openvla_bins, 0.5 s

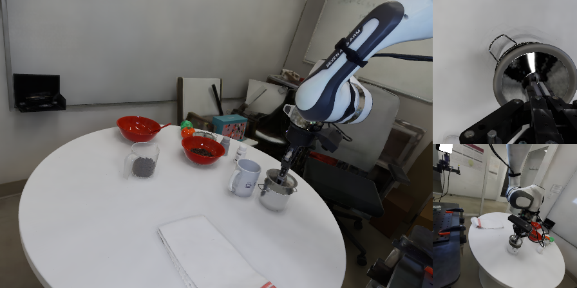R 201 90 813, -26 86 44, -49 27 -83, 2. Camera 483, 24 -88 -42

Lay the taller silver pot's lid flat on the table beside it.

128 127 124 128 128 128 0
